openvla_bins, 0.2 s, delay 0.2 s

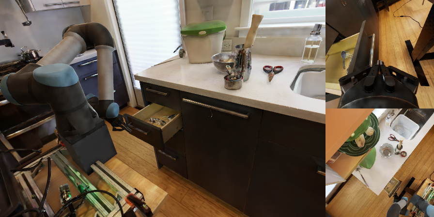R -202 126 1036, 77 62 14, -55 76 -36, 1. Camera 369, -13 -85 -51

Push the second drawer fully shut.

134 124 133 130 128 127 0
